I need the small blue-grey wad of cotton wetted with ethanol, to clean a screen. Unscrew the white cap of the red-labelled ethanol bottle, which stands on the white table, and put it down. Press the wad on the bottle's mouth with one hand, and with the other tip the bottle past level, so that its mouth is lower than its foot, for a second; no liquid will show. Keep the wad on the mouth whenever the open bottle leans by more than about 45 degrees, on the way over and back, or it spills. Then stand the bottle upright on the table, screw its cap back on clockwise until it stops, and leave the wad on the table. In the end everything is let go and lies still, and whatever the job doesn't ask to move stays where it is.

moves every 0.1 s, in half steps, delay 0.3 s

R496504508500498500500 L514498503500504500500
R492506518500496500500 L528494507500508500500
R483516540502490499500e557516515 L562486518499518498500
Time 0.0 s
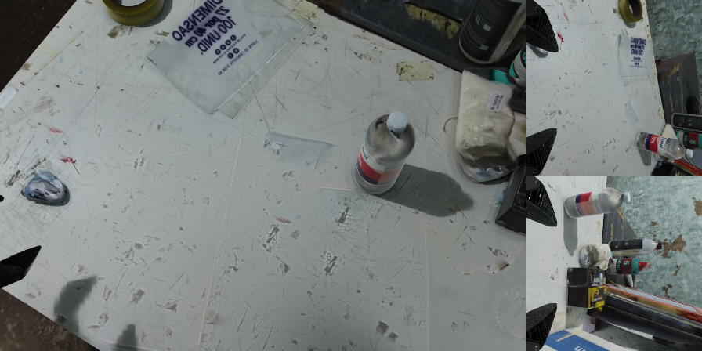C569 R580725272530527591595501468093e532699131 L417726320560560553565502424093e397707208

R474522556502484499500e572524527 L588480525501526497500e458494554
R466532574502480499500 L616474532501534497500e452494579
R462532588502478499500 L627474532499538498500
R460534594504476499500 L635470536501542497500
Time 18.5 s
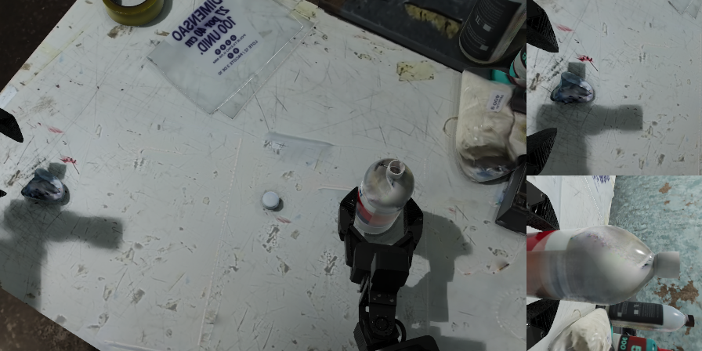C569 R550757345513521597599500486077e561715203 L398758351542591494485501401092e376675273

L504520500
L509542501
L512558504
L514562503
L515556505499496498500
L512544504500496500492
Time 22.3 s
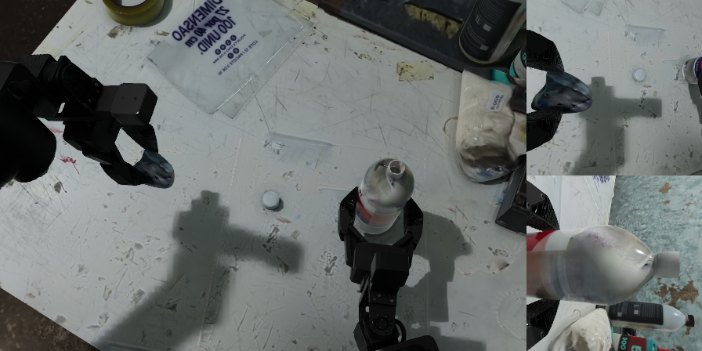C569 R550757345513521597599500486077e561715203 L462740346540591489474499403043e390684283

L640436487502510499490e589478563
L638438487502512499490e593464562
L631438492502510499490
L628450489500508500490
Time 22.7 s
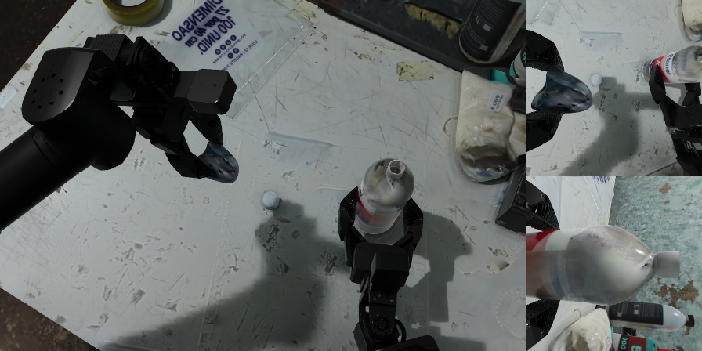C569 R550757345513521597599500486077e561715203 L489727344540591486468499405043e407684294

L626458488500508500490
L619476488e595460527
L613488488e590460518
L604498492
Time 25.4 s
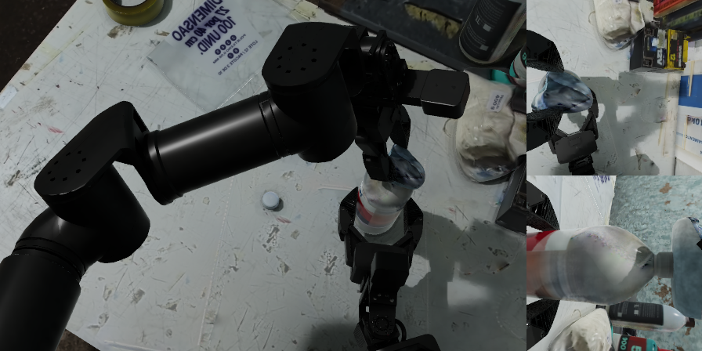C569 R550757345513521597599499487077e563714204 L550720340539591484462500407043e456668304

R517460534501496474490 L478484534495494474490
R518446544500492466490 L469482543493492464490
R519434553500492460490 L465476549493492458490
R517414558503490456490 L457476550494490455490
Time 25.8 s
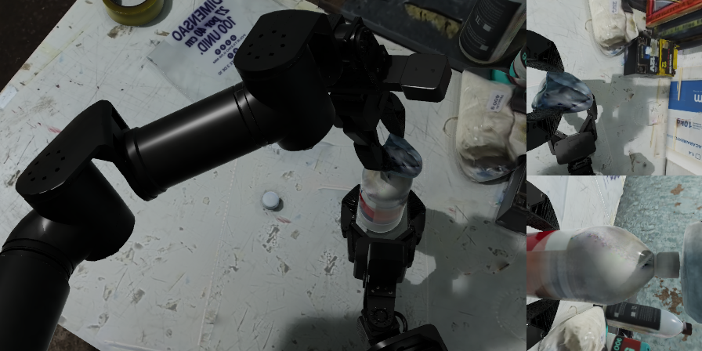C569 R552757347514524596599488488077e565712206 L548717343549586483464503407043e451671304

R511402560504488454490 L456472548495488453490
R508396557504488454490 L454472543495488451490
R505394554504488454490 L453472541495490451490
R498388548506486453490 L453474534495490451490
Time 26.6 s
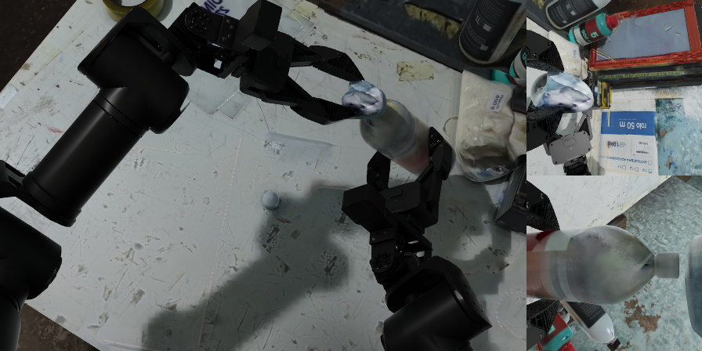C569 R560736363517522596571430503077e576699221 L535704359593535487481515403043e426690296

R476374526508486452490 L459474509499488451490
R469370520509486450490 L460474502499490451490
R464368518511486449490 L459472498501490451490
R455368510511484449490 L459468494502490452490
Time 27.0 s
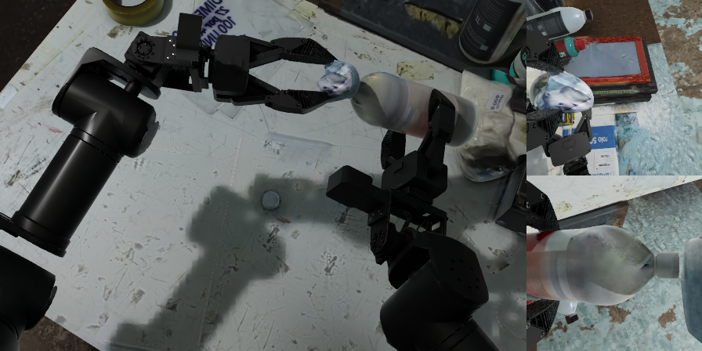C569 R559718368516516597543410508077e581688228 L526697362600501494494520402043e424699288

R453370505509486450490 L461468487502490452490
R449374500511486453490e515426524 L464468483502490454490e548526469
R445378495511486455490e512426521 L467472480503492456490
R448396491511486462490 L474474482503494463490
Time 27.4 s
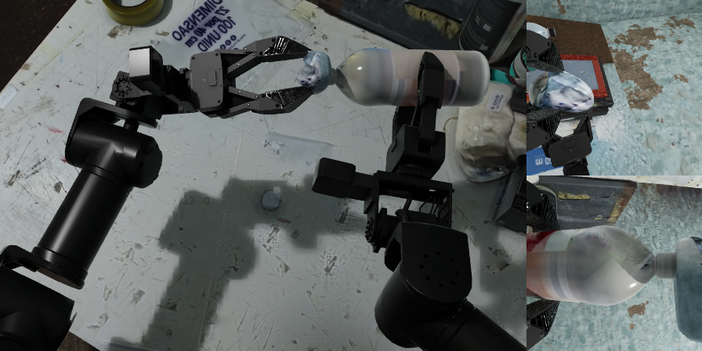C569 R555697370514509599508401508077e585676235 L518689361594466500508521403043e430705281

R452408490511488466490 L479478484503494469490
R460430491508490476490 L486482486503496480490
R466446493506492483490 L491488488503496486490e502500499
R475464494505494490490 L495494493502498493490e489498504
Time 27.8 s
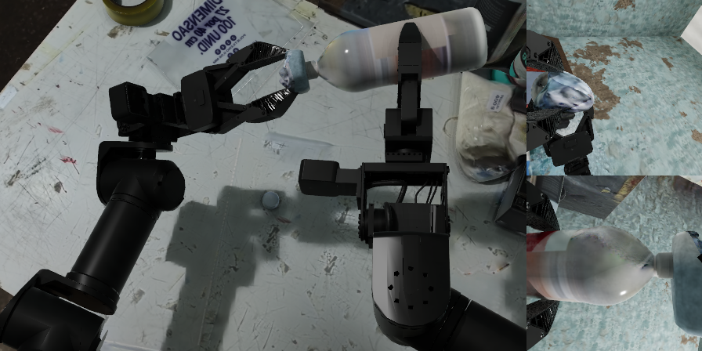C569 R547679368509502600479402504077e587663239 L511683358580440503519520404043e438709277

R482478496504494494490 L504502494
R485482499503494497490 L503502497
R483482500503494497490
R485484499503496497490
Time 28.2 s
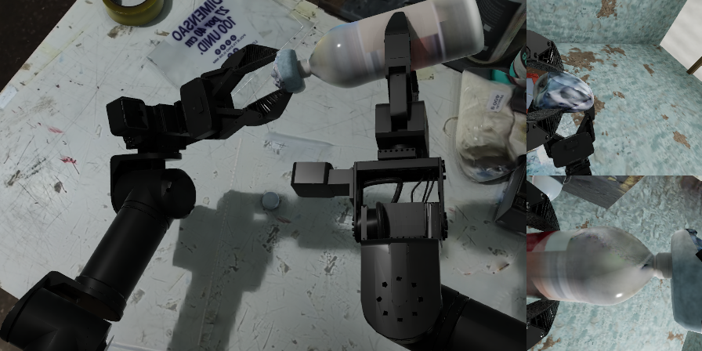C569 R544672367507499600470405502077e587657240 L509680356574433505523519405043e440709276

R485484499504496499490
R485484499504494499490
R485486499
R489490500
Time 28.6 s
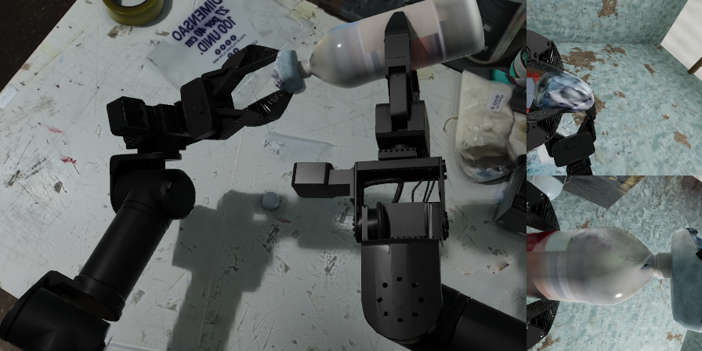C569 R544672367507499600469405501077e587656240 L509681356574433504523519405043e439709276

R491494499
R493498498
R494500500
R494500500
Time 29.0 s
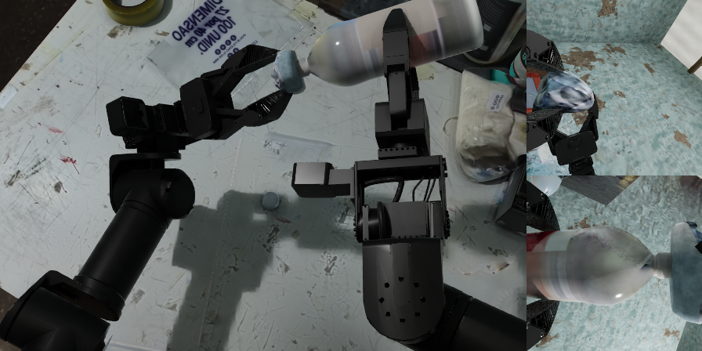C569 R543670367505498600469405500077e587656240 L509680356574433504523519405043e439709276

R494500500
R494500500
R494500500
R494500500
R494500500
R494500500
R494500500
R496502500
R496504501 L504502499
R503516503498500507490 L507506502498502505490
R508528505498502511490 L511512507498504511490
R518548508497504520490 L519520510497504520490e464488518
R526560512495504527490 L523524515497506527490e455486523
R532582512494506536490 L531534514497508537490
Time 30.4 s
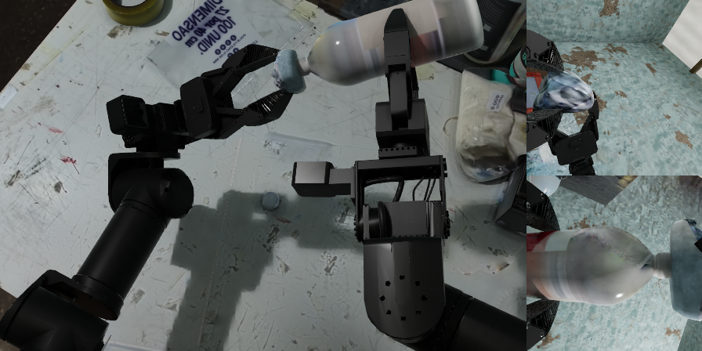C569 R544672368506498600472404500077e587659239 L510682357576436504521519404043e437709277

R536592510494506543490 L536536517494508543490
R532604507494508547490 L536538512496510546490
R531606503493508551490 L538538511496512548490
R525606497495508551490 L539536507497510550490
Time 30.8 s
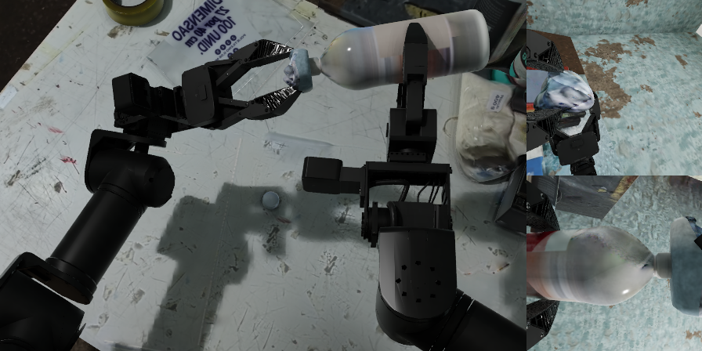C569 R551687370511503599496400504077e586670236 L515688361590456503513520403043e429705282

R521602492497508550490 L541534502499510549490
R511600490498508552490 L539532496499510549490
R508598486498508552490e467570463 L540532494499510549490
R501592480500508551490e467566461 L542530487501510549490e506462534
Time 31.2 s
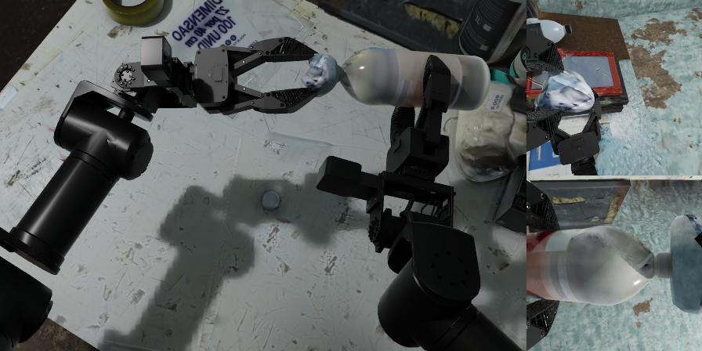C569 R558707370515511598530405506077e582685230 L523696363599490497499519402043e421698288

R499590475500508553490 L542530482501512549490e519462534
R492582473502508552490 L542526476500512547490
R492576471502508552490 L543526473502510546490
R486574467502508552490 L545528466505510547490
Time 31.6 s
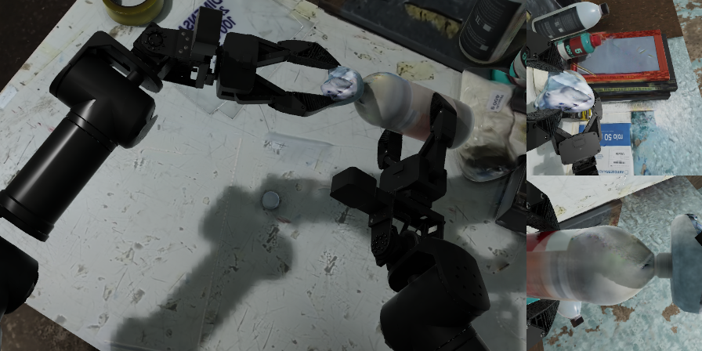C569 R559727366516517597562422503077e576697223 L530704362596526490486515402043e421690295

R484568463504508552490 L546528462505512549490
R481562460506508551490 L545528456505512549490
R480556458506510551490 L546528451505510547490
R478548457507508547490 L543528448506510545490
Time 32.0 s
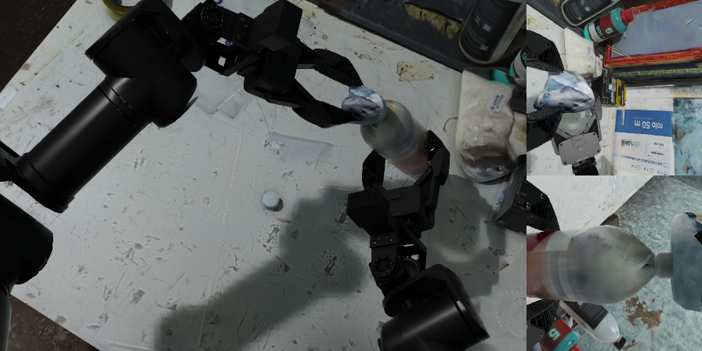C569 R557742359516521597586449497077e571705216 L537710356580558485475510404043e429680302

R476542458506508545490 L539526445505510543490
R477532461506506538490 L534522449505510537490
R479524467506504534490 L530520455503508531490
R485516476505502524490 L520516467502506523490
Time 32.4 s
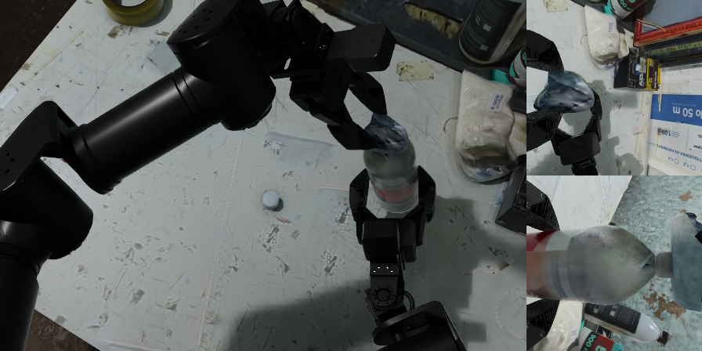C569 R554752351515522596597480489077e565712208 L545716348556581484467505406043e443671305

R489514483504502518490 L514514476502504516490
R493508492503500509490 L506512487501502508490
R494508496e507498502 L504512494
R495506498e511494507 L501510497
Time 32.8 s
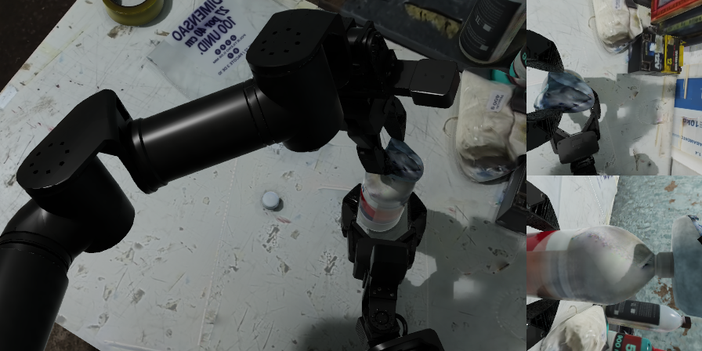C569 R551756346515522596599497485077e562715203 L549719341540590484462501407043e454665305

R497506499 L501510497
L501502497
L502494499
R496502500 L499484498
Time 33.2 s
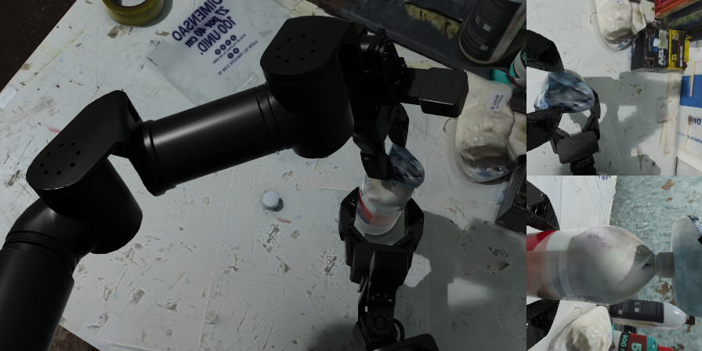C569 R551757345515522596599499485077e562715203 L549720340539591484462500407043e456665305

R496502500 L496474500
L480474503
L465480509
Re513494506 L465488509
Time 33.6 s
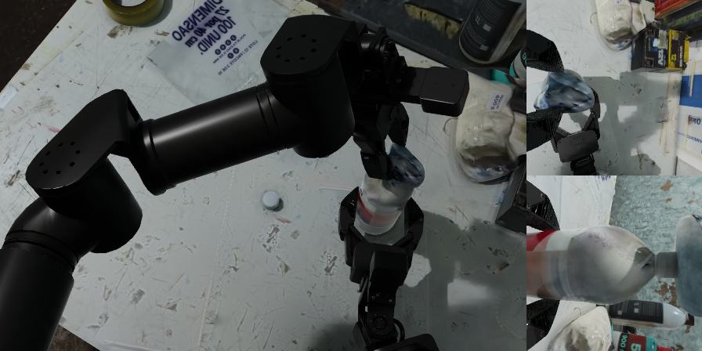C569 R550757345515521597599499485077e562714203 L549718340539591484462500408043e455664305

Re514492508 L474492505
L487496499
L495498498
hold
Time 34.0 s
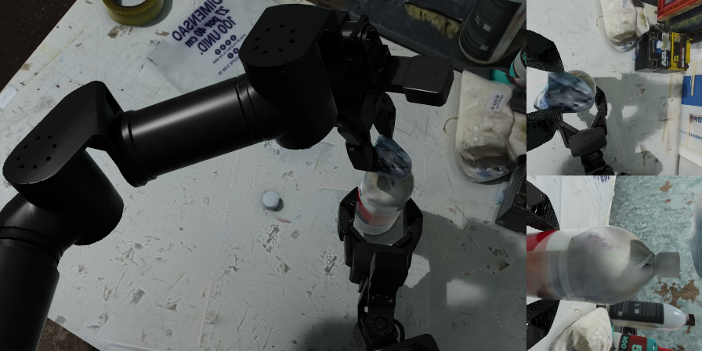C569 R550757345514521597599499486077e563714204 L543715341539591485462501407043e450663307

hold
hold
hold
hold
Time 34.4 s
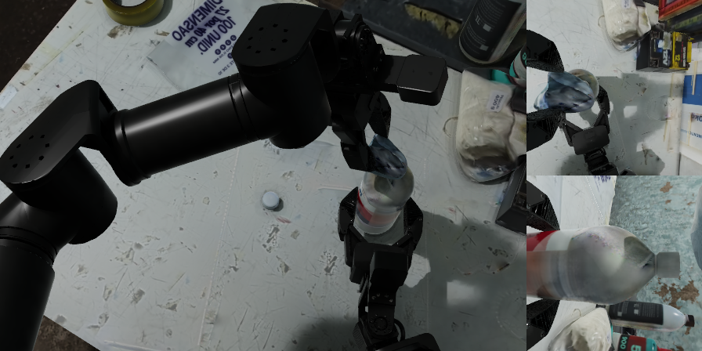C569 R550757345514521597599499486077e563714204 L542715341539591485462501408043e449663307

hold
L486500503500498500490
L470502507500494500490
L437508515500488500490
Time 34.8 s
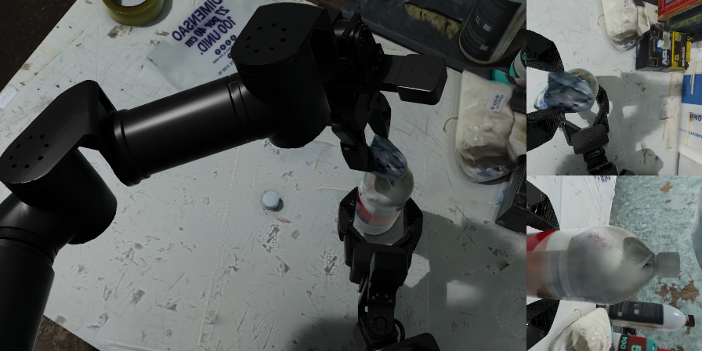C569 R550757345514521597599499486077e563714204 L542715341539591484462500407043e448663307

L411512520500486500490
L393530527500482500490
L388548526502480499490
L389574522500480500490
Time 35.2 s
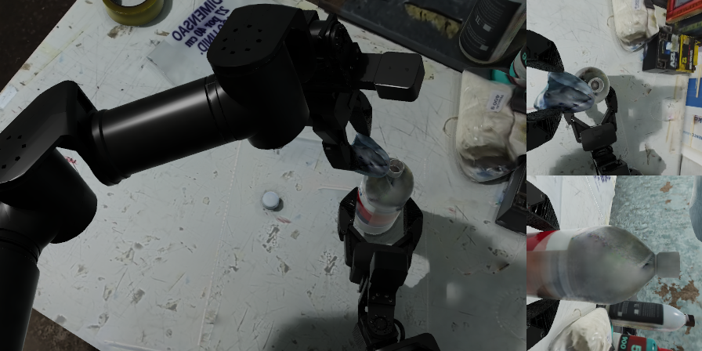C569 R550757345514521597599499486077e563714204 L531716343540591486468500405043e438666307

L391588521500480500490
L391596521498478501490
L391596521498478501490e425552453
L392594520500478500490e433548450
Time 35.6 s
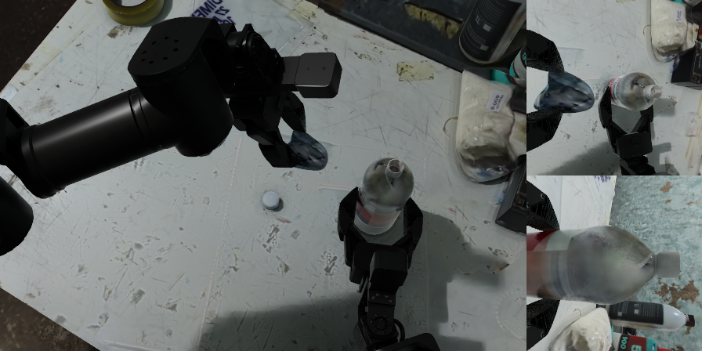C569 R550757345514521597599499486077e563714204 L509729349542590493482501402043e419673303

L394596518500478500490
L392596520498478501490
L392596520498478501490
L408590517499482503490
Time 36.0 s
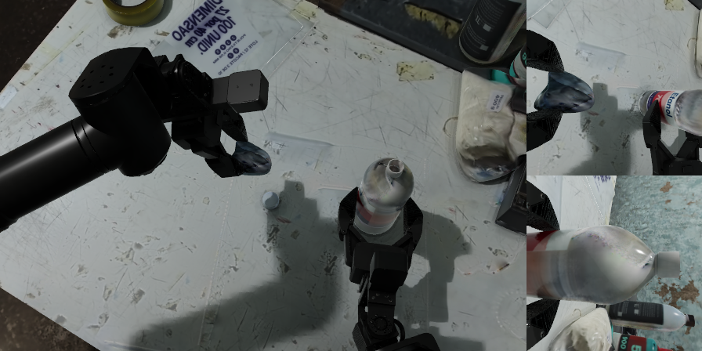C569 R550757345514521597599499486077e563714204 L491746352543590499495501400043e407681296

L426584512499488503490
L456570508500494500490
L470564505e506526483
L488546502e513524489
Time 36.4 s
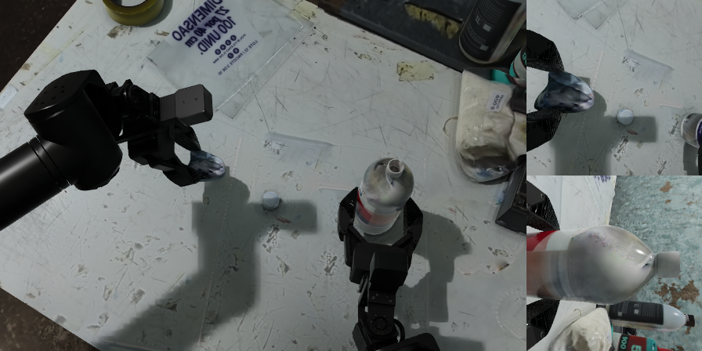C569 R550757345514521597599499486077e563714204 L471765356542591504508500400043e398686288

L497536497
L498520501
L501512502
L503506501500500500536
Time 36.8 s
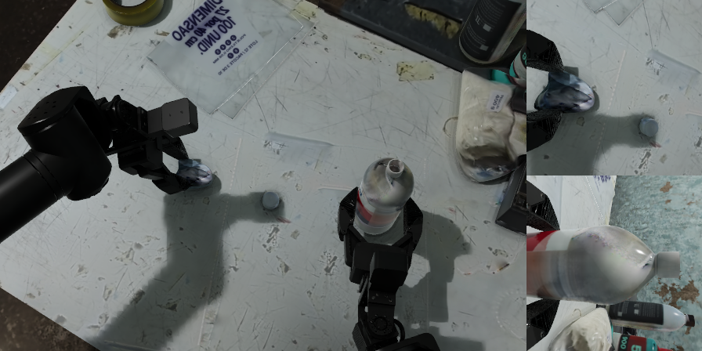C569 R550757345514521597599499486077e563714204 L466775357542591504510500400043e398689286

L503502501500500500536
L503500501500500500532
L503500501500500500515
hold
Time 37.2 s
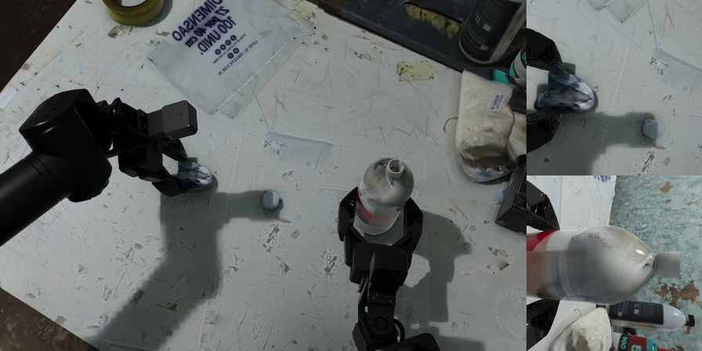C569 R550757345514521597599499486077e563714204 L466776357542591504510500401063e399690285

hold
hold
hold
hold
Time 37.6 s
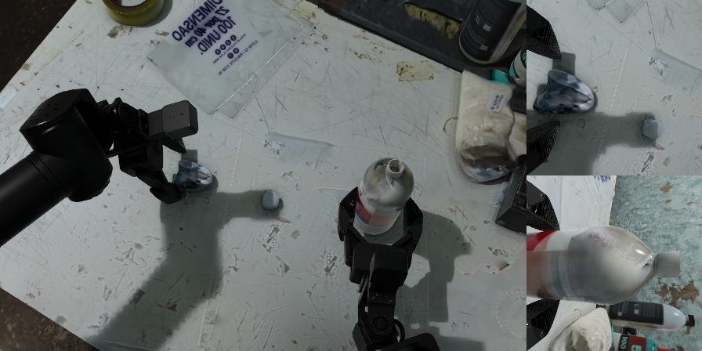C569 R550757345514521597599499486077e563714204 L466776357542591504510500401078e399690285

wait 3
L498490501
L497478499
L498450501501498497505
L500432500503498497505
L520440491507492489505
L539454479508484480500
L559480463510476469500
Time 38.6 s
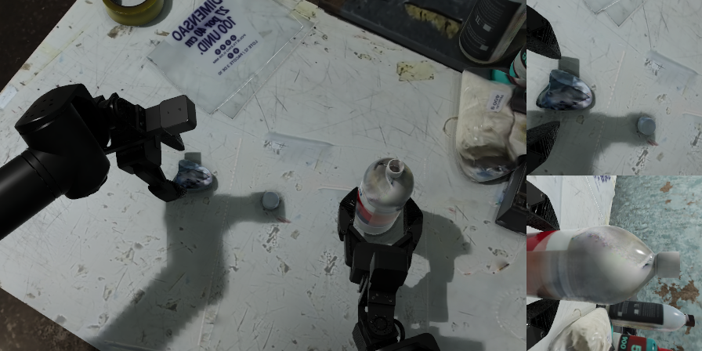C569 R550757345514521597599499486077e563714204 L466768357543590505511500401081e396689284

L571492461514472463500
L581504449511470460495
L585502452513470459495e520588386
L577504455511472462494e532584384
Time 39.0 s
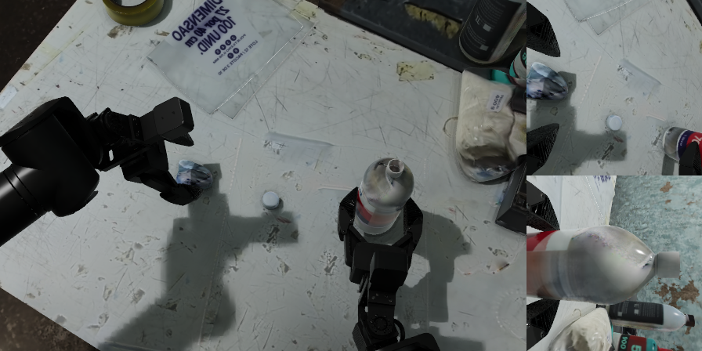C569 R550757345514521597599499486077e563714204 L476763353555581518525504403083e392692277

L573504454510472462500
L548502469506480475500
L532502476503488484500
L513496495504492492500
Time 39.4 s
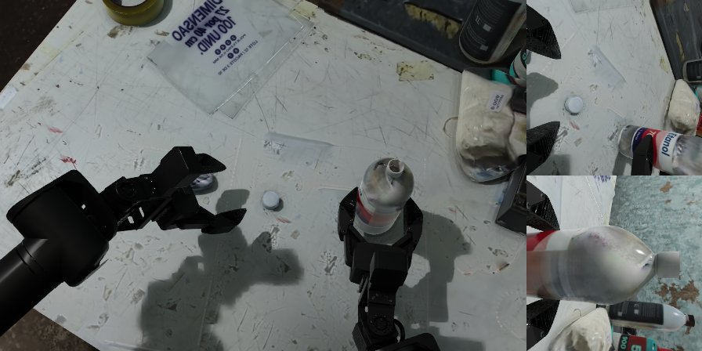C569 R550757345514521597599499486077e563714204 L492763345569561538545503411078e394706258

L505500496
hold
hold
hold
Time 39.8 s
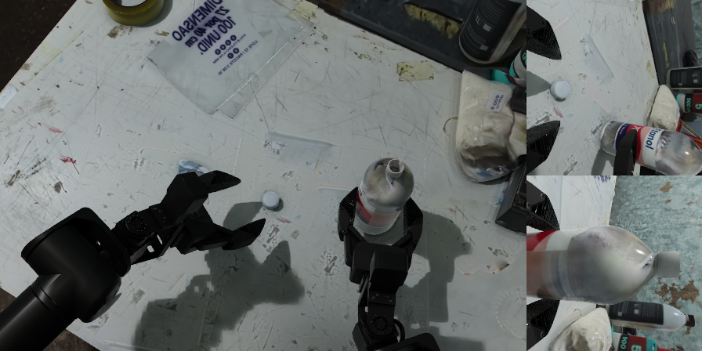C569 R550757345514521597599499486077e563714204 L498764341572553545553500415077e398712248

L504506505500500500495
L508514505500500500495
L521530511500500500486
L529542515500500500488
L531544514500502500483
L528542513497502499488
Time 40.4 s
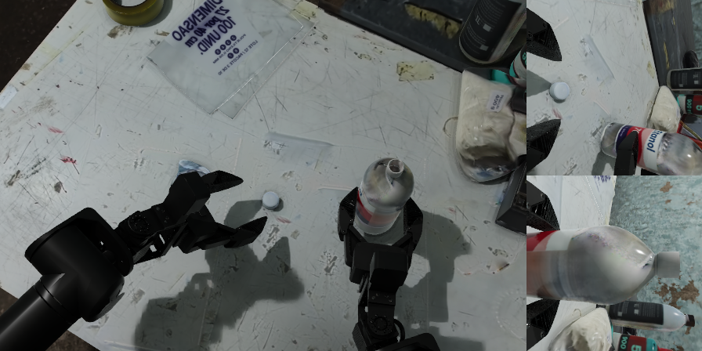C569 R550757345514521597599499486077e563714204 L499766343572553545553501415072e400712249

L521532511497500499486
L516526509500500500490
L513516506500500500491
L507512502500500500495
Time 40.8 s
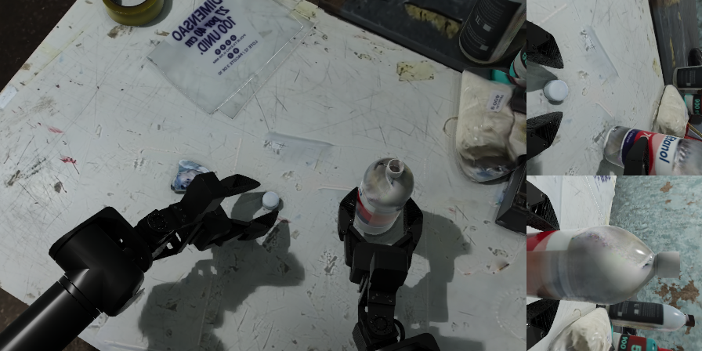C569 R550757345514521597599499486077e563714204 L505774346572553545553500415053e406715252

L504504500500500500460
L502502499500500500460
L501500502500500500465
L501500502500500500472
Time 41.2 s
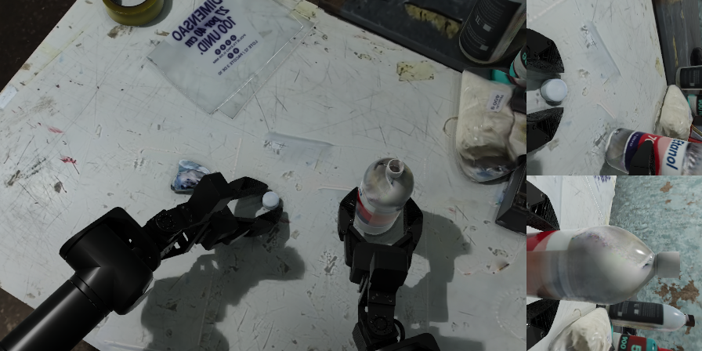C569 R550757345514521597599499486077e563714204 L506777346572553545553500415036e409715253

L501500502500500500472
L502498499500500500472
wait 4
L500492500
L500484500
L499456503
L499434503
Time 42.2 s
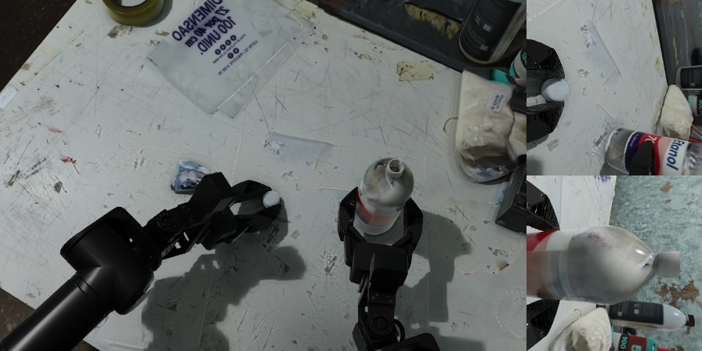C569 R550757345514521597599499486077e563714204 L507776346572553545553500415029e409715253

L503400503
L507384502
L518370504
L527366505
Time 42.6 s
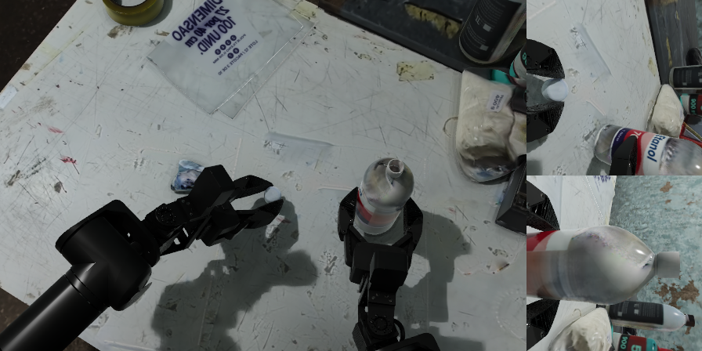C569 R550757345514521597599499486077e563714204 L507765346572554544553499415029e407714254

L546370502e549506535
L561378499e572510540
L580384492
L585388492
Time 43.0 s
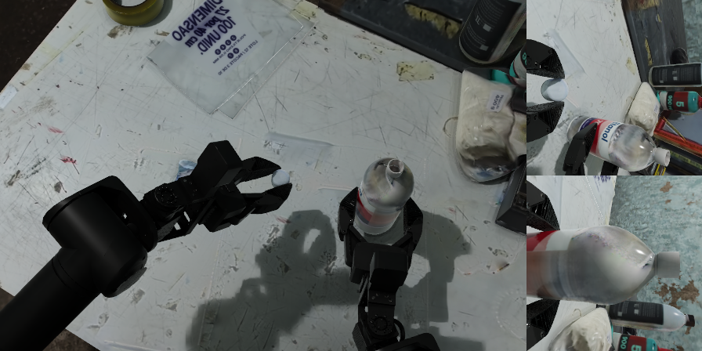C569 R550757345514521597599499486077e563714204 L511744345571555544553500415029e409713258

L590402490
L590416490
L589446488
L588472489
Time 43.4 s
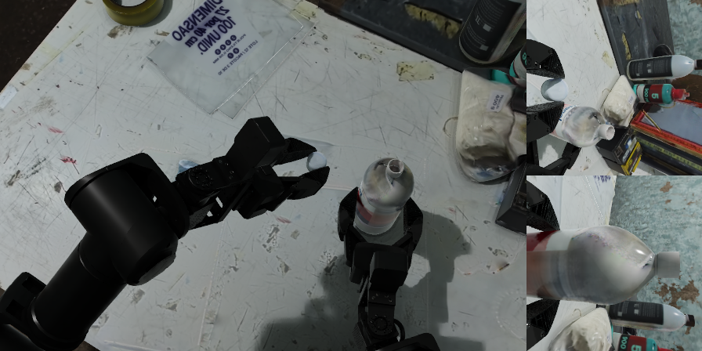C569 R550757345514521597599499486077e563714204 L525724344571554545554500416029e426714267

L581494487e553484517
L576500487e540484517
L550502497
L535502496
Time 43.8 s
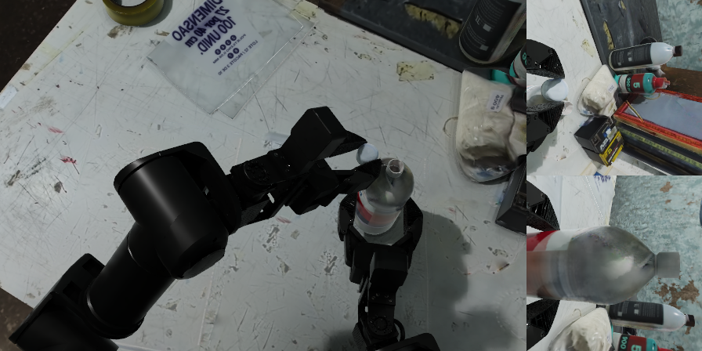C569 R550757345514521597599499486077e563714204 L544714341572553545553500415029e443711272

L515502501
L506500500
hold
Le494496507
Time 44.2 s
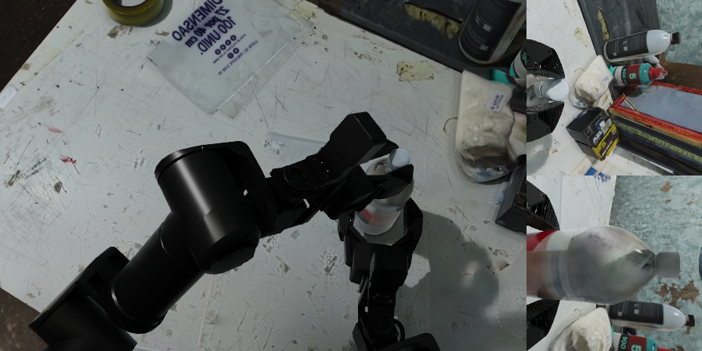C569 R550757345514521597599499486077e563714204 L552715340572553545553500415029e448709274

Le494496507
L496502506
hold
hold
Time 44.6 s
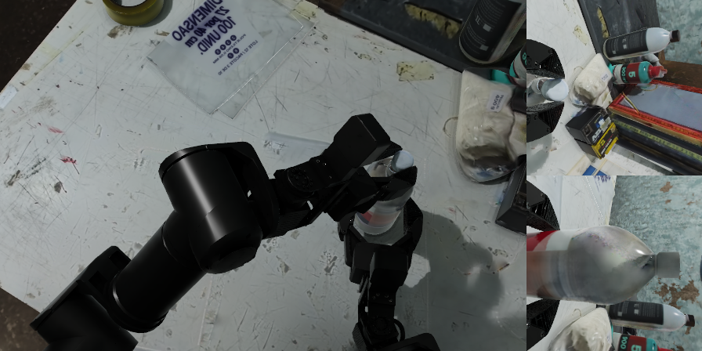C569 R550757345514521597599499486077e563714204 L552715340572553545553500415029e448709274

hold
hold
hold
hold
